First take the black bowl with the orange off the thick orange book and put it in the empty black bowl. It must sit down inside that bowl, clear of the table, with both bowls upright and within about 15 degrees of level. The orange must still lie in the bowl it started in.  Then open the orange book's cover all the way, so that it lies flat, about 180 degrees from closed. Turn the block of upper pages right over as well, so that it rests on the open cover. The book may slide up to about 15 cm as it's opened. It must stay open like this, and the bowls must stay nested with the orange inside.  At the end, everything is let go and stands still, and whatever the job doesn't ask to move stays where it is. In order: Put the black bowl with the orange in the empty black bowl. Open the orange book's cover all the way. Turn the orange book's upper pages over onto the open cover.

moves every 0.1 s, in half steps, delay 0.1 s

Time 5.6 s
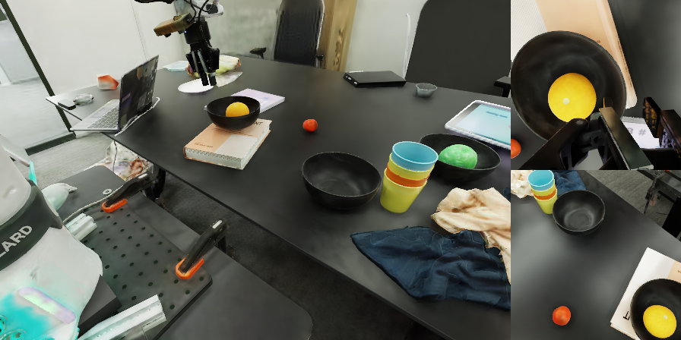C536 R464566452516598487425521563035e453447354

hold
hold
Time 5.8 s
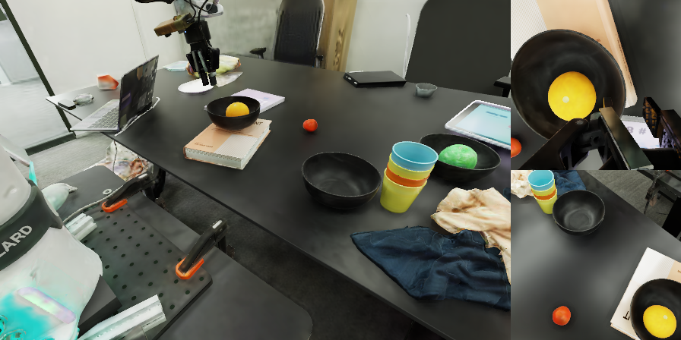C536 R464566452516598487425521563035e453448355

hold
hold
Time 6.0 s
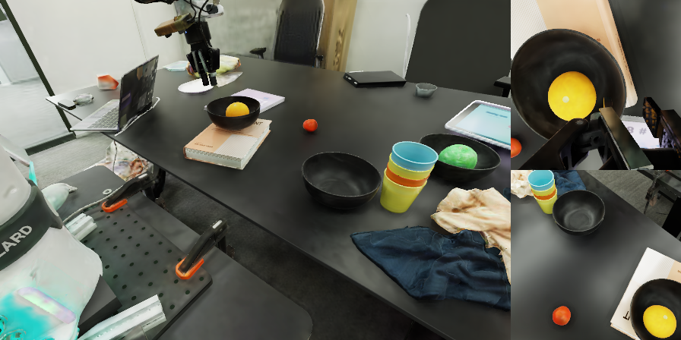C536 R464567452516598487426521563035e453448355

hold
R504522508
R508544516
R508546516
R508554516
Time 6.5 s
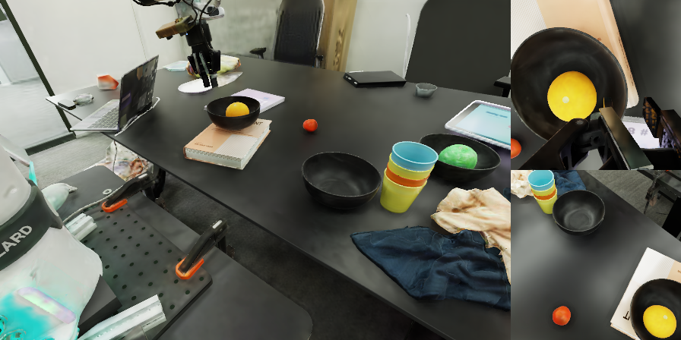C536 R465569452517598486426522563035e454449356

R506554516
R506550516
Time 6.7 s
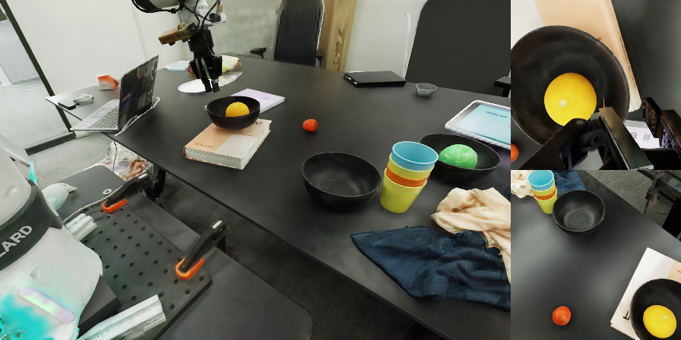C536 R465573452516597485426522563035e454452357

R506544516
R504530514
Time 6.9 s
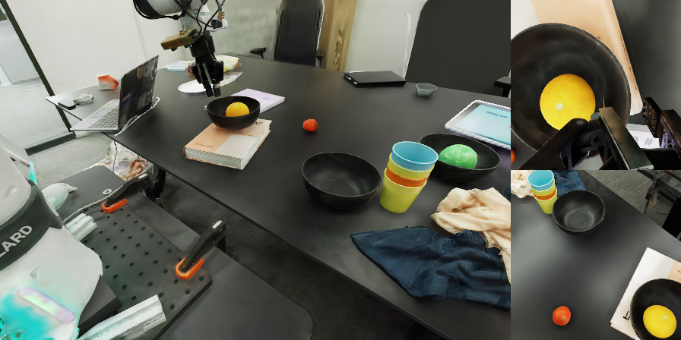C536 R466576453516597484426523563035e454454359

R502524512
R500520512
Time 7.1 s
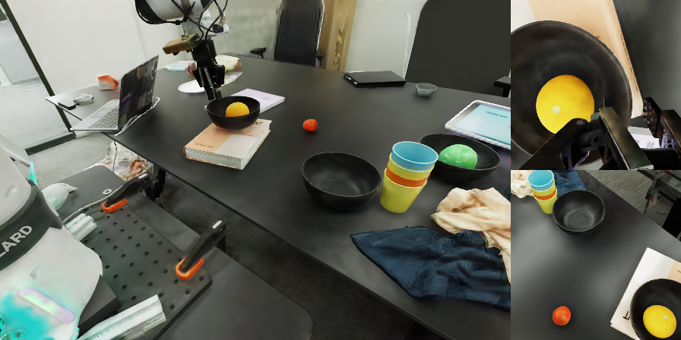C536 R466579453516597484426523563035e455456359

R500520510
R500522510
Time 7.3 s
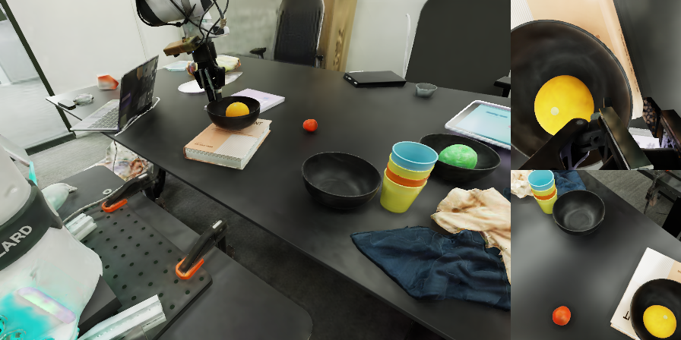C536 R467580453516597484426523563035e455456360

R502524508
R502522508
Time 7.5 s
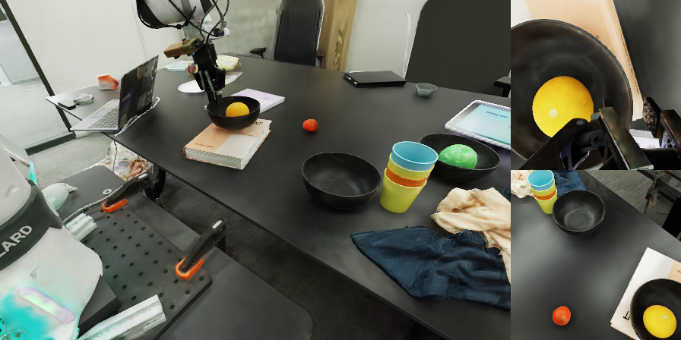C536 R467581453516597484426523563035e455457360

R502516510
R500510510
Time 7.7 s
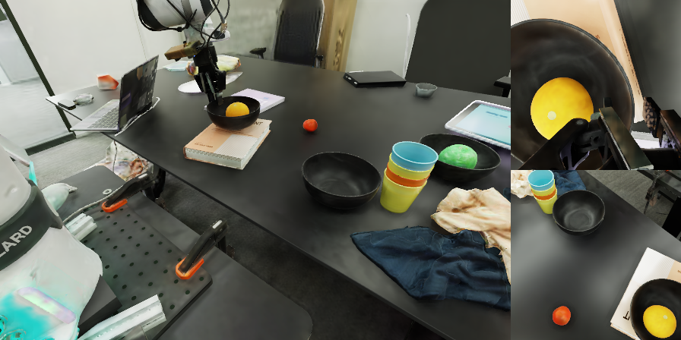C536 R467582452516597484426523563035e455457360

R498506512
R498504512
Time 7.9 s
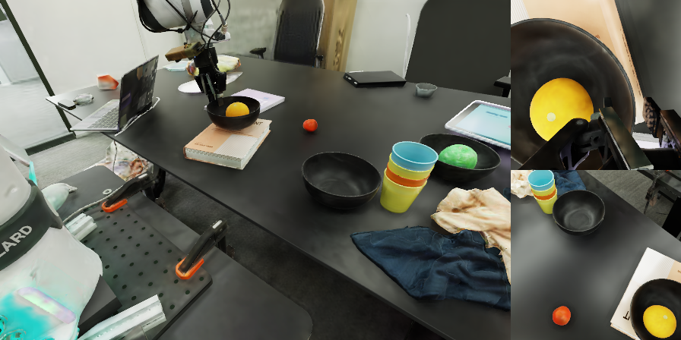C536 R467583452516597484426523563035e455458361

R498504510
R498504510
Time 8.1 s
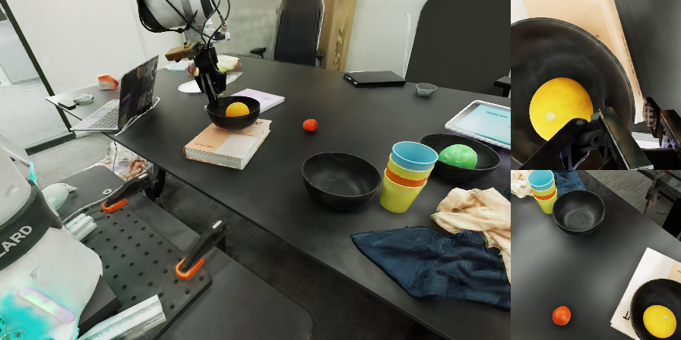C536 R467583453516597485426522563035e455458361

R498504506
R500504504
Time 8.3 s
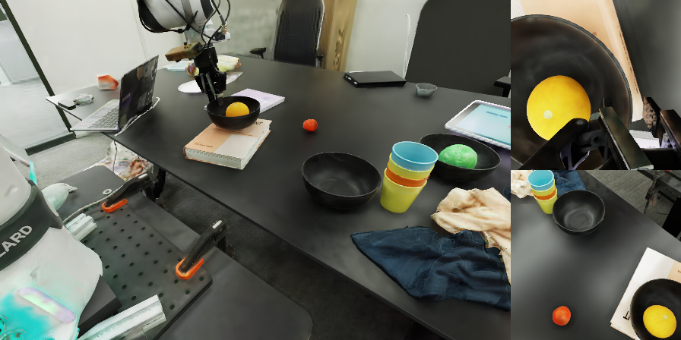C536 R467583453516598486426522563035e455458361

R500502500
hold
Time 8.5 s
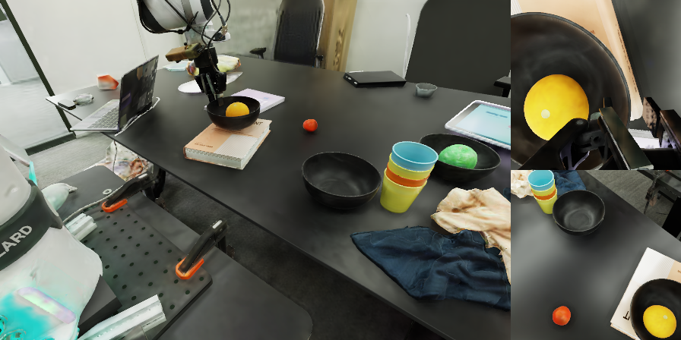C536 R467584454516598487425521563035e455458361

hold
hold
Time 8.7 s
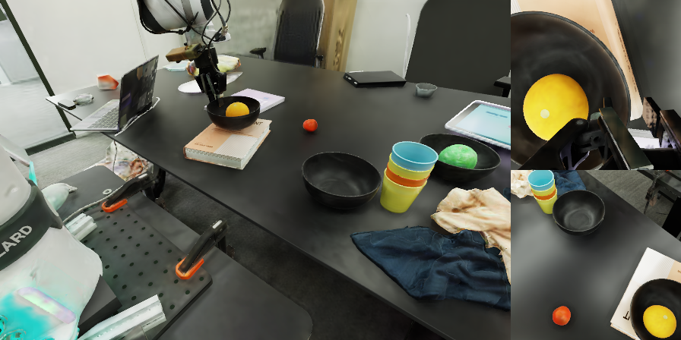C536 R467584454516598487425521563035e455458361

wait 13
R500496500500500500465
R500496498500502500465
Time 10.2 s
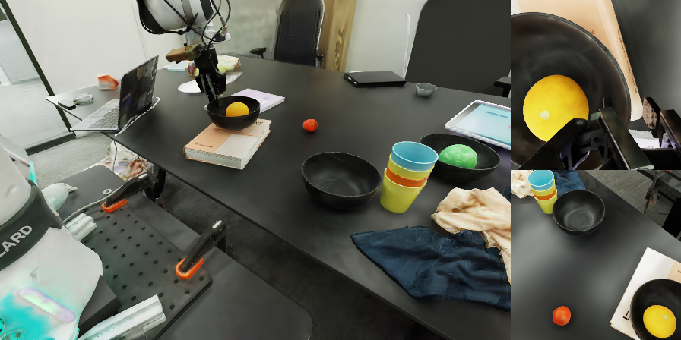C536 R467584454516598487425521563034e455458361

R500498498500502500468
R500498498500500500478
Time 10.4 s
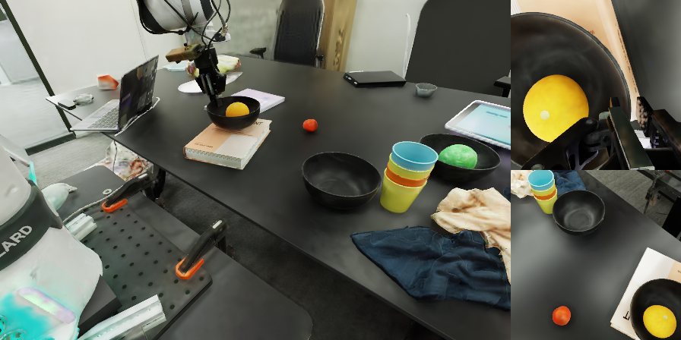C536 R467584454516598487426521563017e455458361

R500498498500500500488
hold
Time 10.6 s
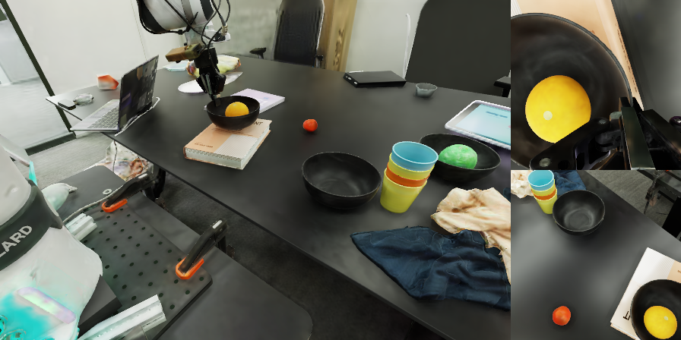C536 R467584454516598487426521564005e455458361

hold
hold
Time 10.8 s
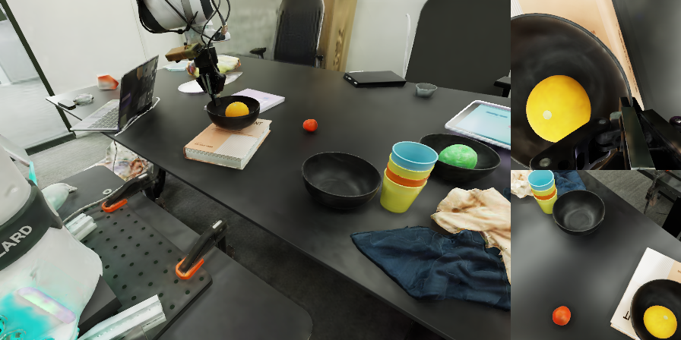C536 R467583454516598487426521564004e455458361

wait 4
R500480500
R500456498
R521434473
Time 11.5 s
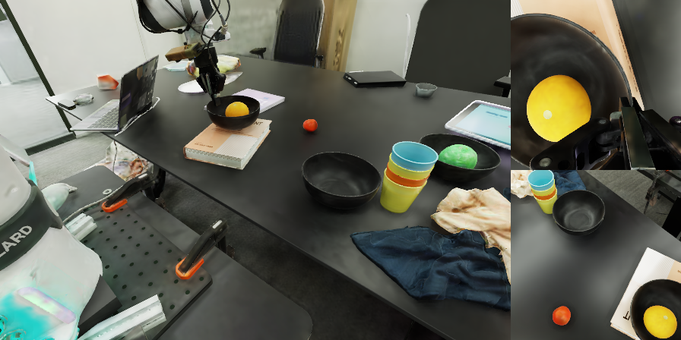C536 R467583454517598487426521564004e455457360

R543416447
R560430422
